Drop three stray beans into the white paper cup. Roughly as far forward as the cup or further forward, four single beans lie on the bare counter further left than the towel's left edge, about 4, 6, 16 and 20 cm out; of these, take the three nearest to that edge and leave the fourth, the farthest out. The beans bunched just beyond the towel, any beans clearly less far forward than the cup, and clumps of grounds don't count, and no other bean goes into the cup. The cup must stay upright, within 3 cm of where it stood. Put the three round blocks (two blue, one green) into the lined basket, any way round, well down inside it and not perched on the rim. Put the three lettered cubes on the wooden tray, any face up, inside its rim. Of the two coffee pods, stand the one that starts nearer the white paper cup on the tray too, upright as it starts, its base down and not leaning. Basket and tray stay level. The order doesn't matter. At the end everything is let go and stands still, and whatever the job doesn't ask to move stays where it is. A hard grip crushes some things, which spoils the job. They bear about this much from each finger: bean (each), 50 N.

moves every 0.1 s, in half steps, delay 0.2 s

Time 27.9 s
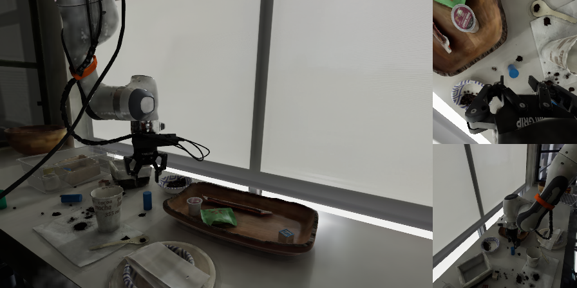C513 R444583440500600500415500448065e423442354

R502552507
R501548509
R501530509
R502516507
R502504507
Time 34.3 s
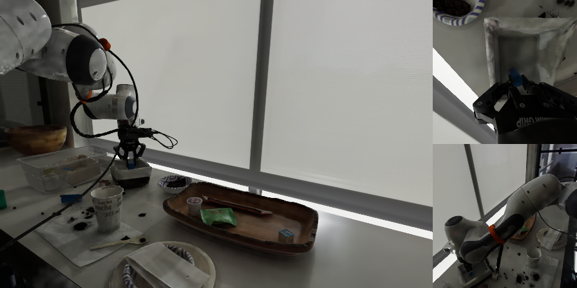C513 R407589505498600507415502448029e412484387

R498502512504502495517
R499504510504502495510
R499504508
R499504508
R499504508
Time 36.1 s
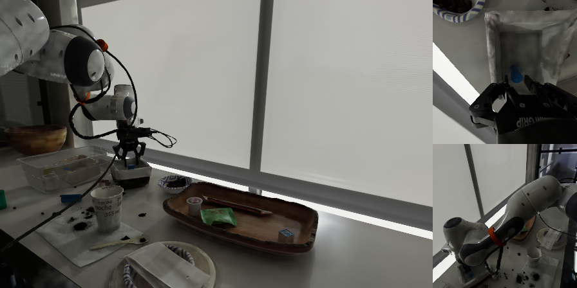C513 R407589507501600510414506449046e410484387

R493368399511538506500
R494400391506532506500
R491422346506538506500
R487448313508546507500
R482458284514554509500
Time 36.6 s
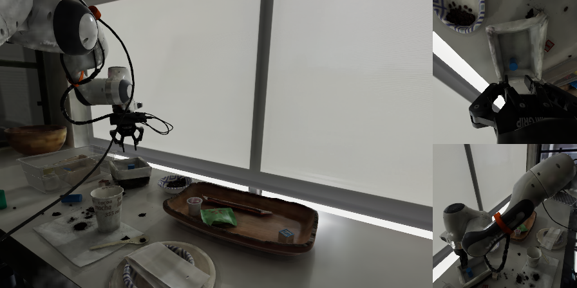C513 R406569503502598519407509465046e410465377

R481478260513556511514
R482504233511556510514
R485578249506554513511
R492634281506552513500
R497650360505540510500
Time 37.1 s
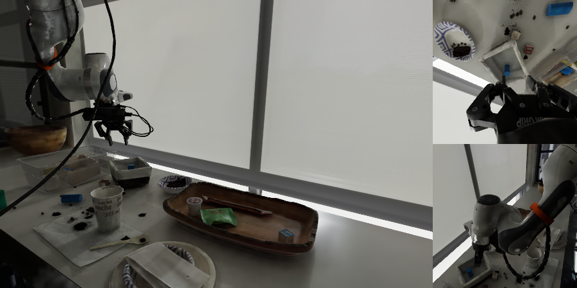C513 R403562482505595531400506496059e407445362

R503644434505528510500
R505608485504516506500
R508582509503508503500
R505548512
R503522509
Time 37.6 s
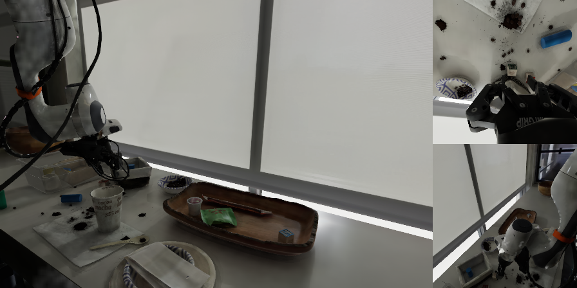C513 R402586462506594533402500518060e403445362

R503506505
hold
R501498496
R502500494
R502500494
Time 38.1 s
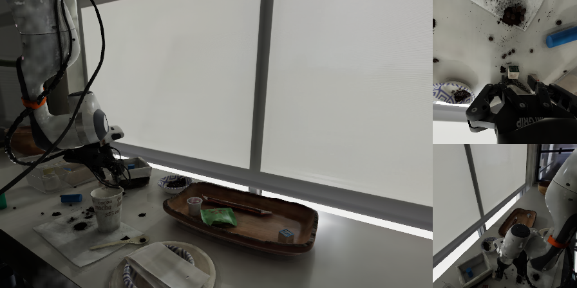C513 R403591464506594534402499518060e402449366

R500500494
R500500494
R500500494
R500500494
R500500494
R500500494
R500500494
R501498496
hold
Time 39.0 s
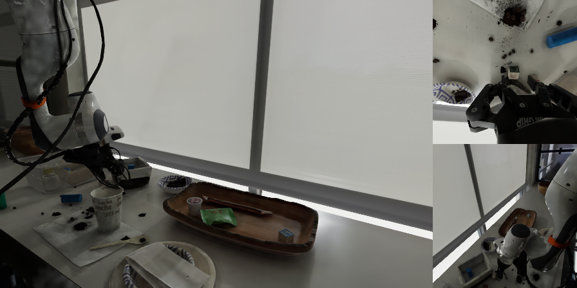C513 R403591464506594534402500519060e402449366

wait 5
R502510507500508500500
R503524516500514500500
R505540525500512500500
R502556532502508501500
R503562537
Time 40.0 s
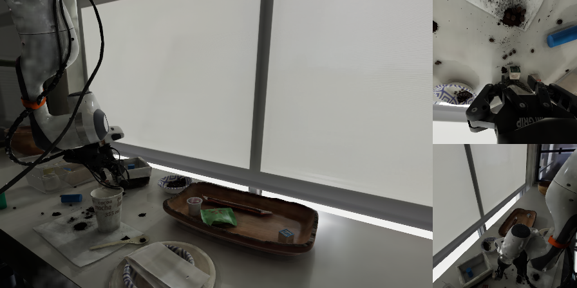C513 R404591463508594534403500523060e401450367

R505562542
R503548537
R500534534
R499522529
R498516525
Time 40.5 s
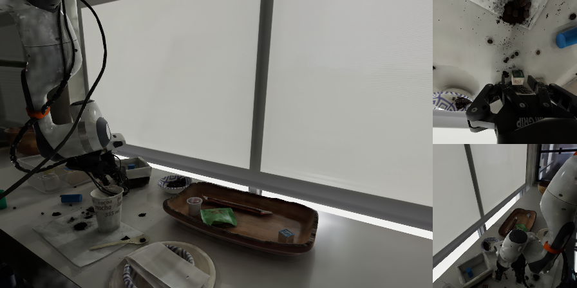C513 R405598465508594533403500524060e400454371

R497514522
R498514520
R498522520501502503460
R498526518499502502460
R498522512500500500460
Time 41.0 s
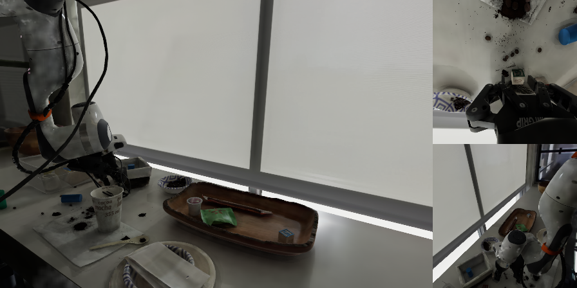C513 R405599467508594534403500525058e400456372

R498514508500498500460
R496506505500498500462
R497502503500500500470
R497502501500500500471
R498502499500500500471
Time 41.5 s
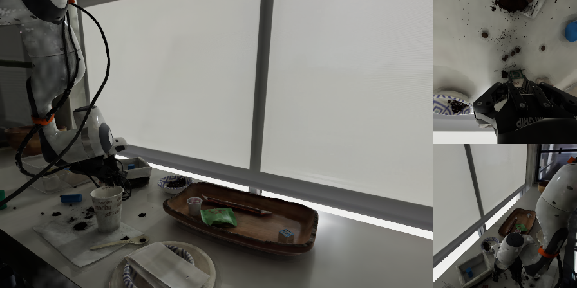C513 R405602469508594534403499525029e400459374

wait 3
R504482482498498499490
R507462466496496499490
R515418435
R525374405497496497490
R548346379497494497490
R565332357494494498490
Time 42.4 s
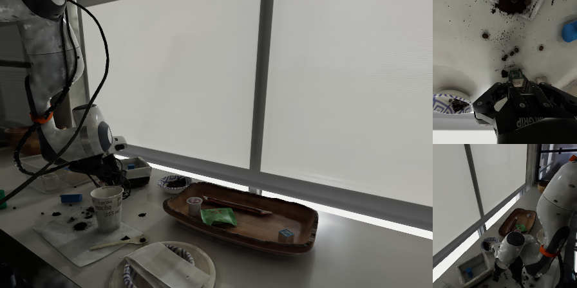C513 R405597467508593535403499526029e401454370

R607356354494496500490
R641382357494498500490
R671418377496498499490
R681446395499496497490
R682472408498494499490
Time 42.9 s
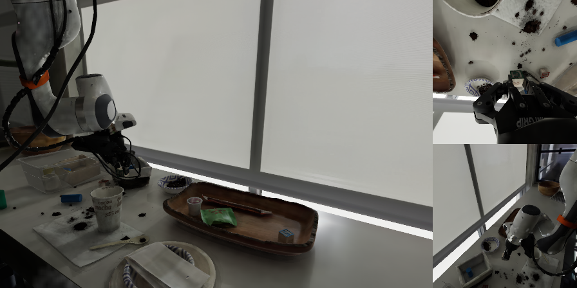C513 R426575450508593536404498527029e411438350

R678486419496494499490
R675492422496492501490
R672496424494492500490
R671496434493490502490
R672494444495490503490
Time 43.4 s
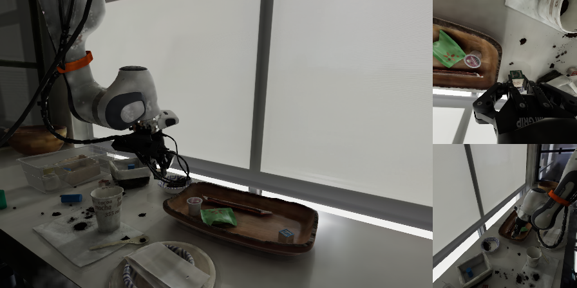C513 R459572436509593535404498529029e423435341

R675494454499492504490
R676492458501492504490
R681496456499490502490
R686498453497488501490
R683520454499490502490
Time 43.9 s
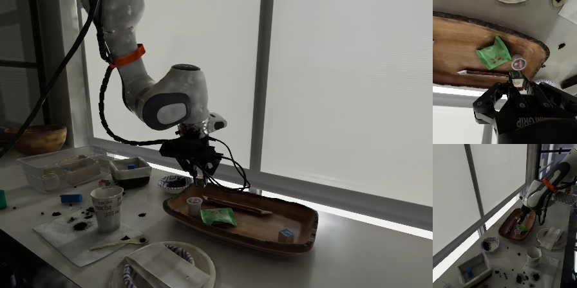C513 R494572424509594533404500528029e435438336

R682540456499490502490
R653580470500490500490
R625612484501490498490
R576620499501492498490
R545610510501492496490
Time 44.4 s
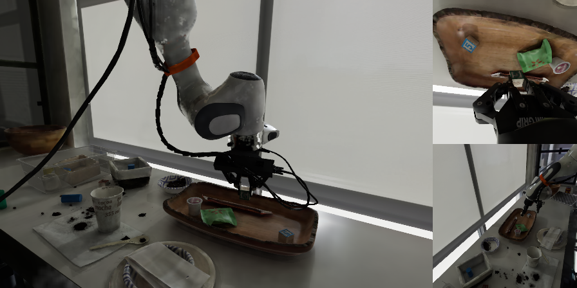C513 R527578414509594534404500527029e451447334

R527578513501492496490
R519546513500492494490
R513514511501496496490
R508496509501498498490
R505492504500498500525
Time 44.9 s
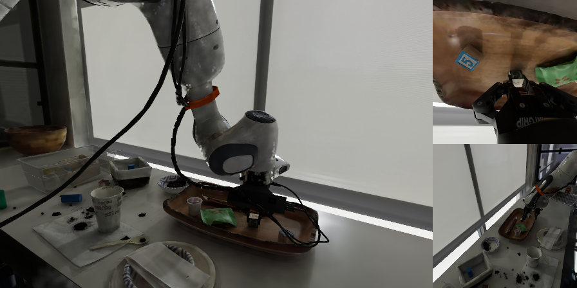C513 R533598414508594534403499526029e464460337

R504492501500498500525
R504492501500498500525
R504492501500498500517
R506490502500498500509
R505488504
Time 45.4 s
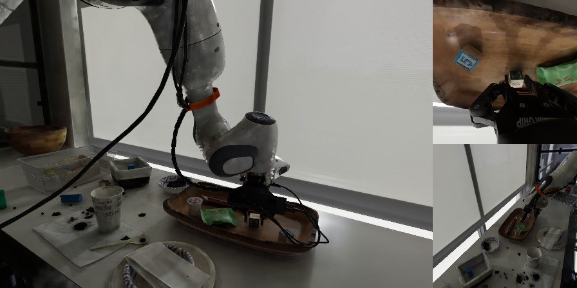C513 R532598414508594534403498526050e464461337

R506488502
R502492501
R498494499
R494496498
R495496496
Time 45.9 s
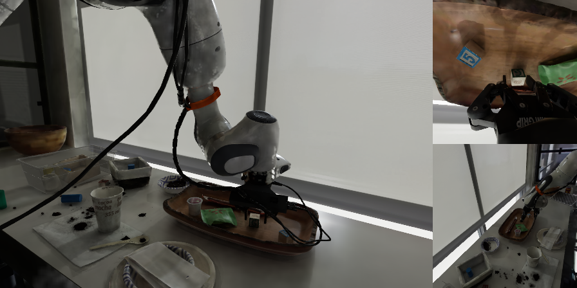C513 R534598414509594534403499526054e464461337

R497496497
R497496497
R499496497
R498496499
hold
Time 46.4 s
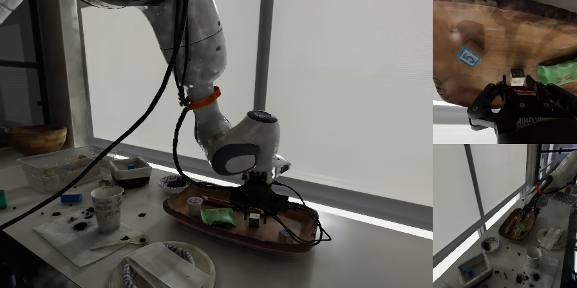C513 R533597414507594534403499525054e464461336

hold
hold
hold
hold
hold
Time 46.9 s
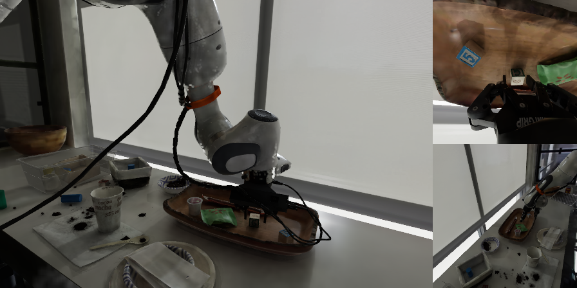C513 R533597414507594534403498525054e464460336

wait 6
R494478498
R490454499499502502500
R473406504499504504500
R457366509499506504500
R414362512496514507500
R374376512495522509500
R340418519493528508500
R325452527494532506500
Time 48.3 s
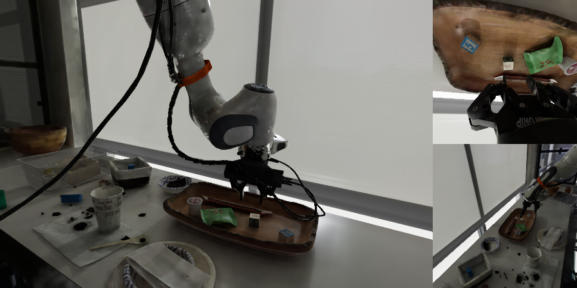C513 R528580417506594533404496529054e455450335

R317482527494536506500
R322496528492538506500
R328500526492542506500
R333500530492544506500
R333502528491546508510
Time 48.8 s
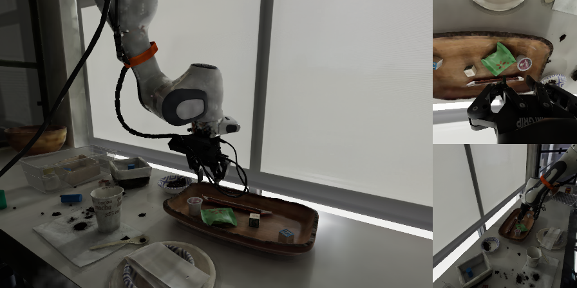C513 R493573423504597525413491548054e435438337

R331506527489548509510
R333506528489548507507
R335504530489550507500
R335500537489550507500
R337496542489550507500
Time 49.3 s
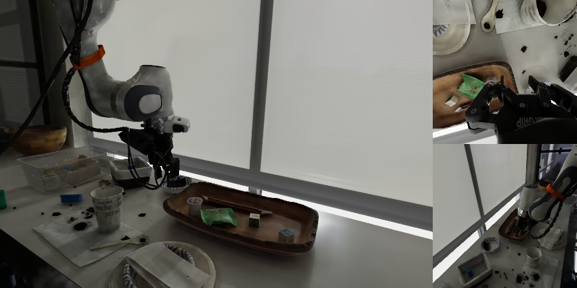C513 R455576429503599515433491574064e421434340

R335498543489548507500
R332502544490546505500
R330504550490544505500
R328506556490542505500
R326510561490538505500
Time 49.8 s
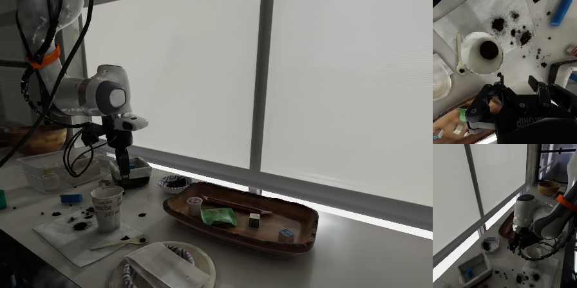C513 R425577433502600507457495590064e412434343

R323514564490536505500
R318528567492530504500
R316538568492524504500
R341564562495514503500
R366584555495508503500
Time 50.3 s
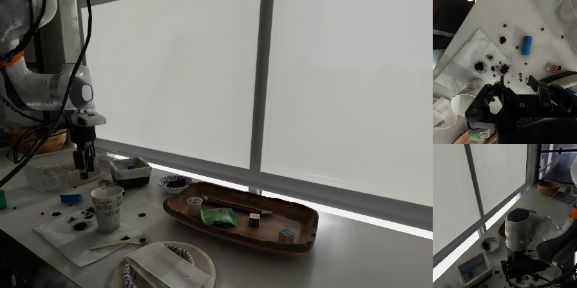C513 R392577439501600501479499598064e404436349

R416590546
R455588540
R479564537
R490540539
R490522537506500502500
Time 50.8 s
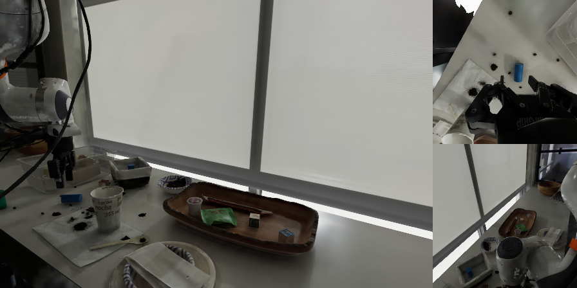C513 R373588442501600497484503599064e399444360

R487512534508498502500
R484510530508498502500
R484510529506498502500
R486512523
R491512516
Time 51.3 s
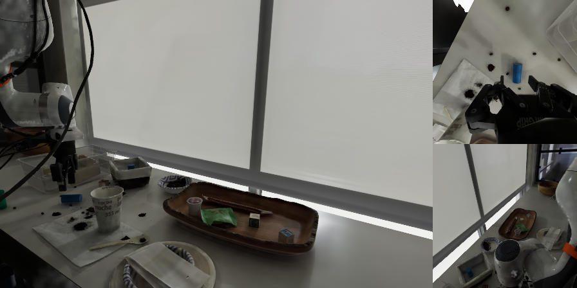C513 R373590445501600498484502599064e399446363

R495508509
R499504504
hold
R503496499
R501496498
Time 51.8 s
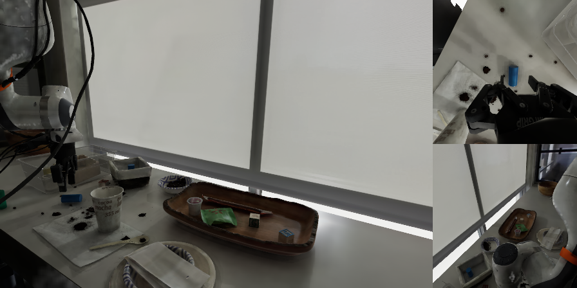C513 R371592447500600499484501599064e398448365

R501496496
R501496496
R501496496
R501496496
R501496496
R501496496
R501496496
R501496496
R501496496
R501498496
R502498494
R502500494
R502500494
R508516494
R515530494
R513544500502500501500
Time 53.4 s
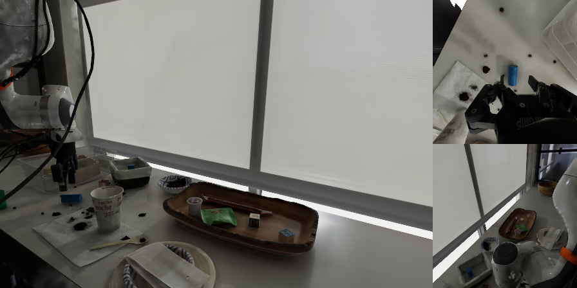C513 R371592447500600499484501599064e398448365

R505554510
R498558514
R493558515
R493544516
R494530519
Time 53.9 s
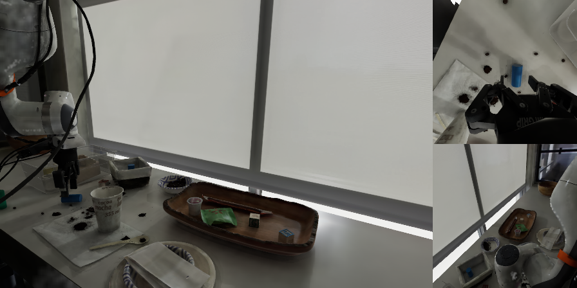C513 R373597446500600499484501599064e398450366

R495520522
R494514523
R496514520
R496512513
R498516506502502501460
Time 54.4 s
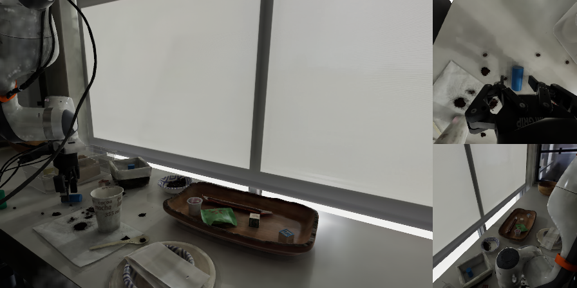C513 R373600447500600500484500599064e398452369

R499520502502502501460
R501514498500502500460
R501508498500502500460
R499500497500502500460
R501496498500502500466
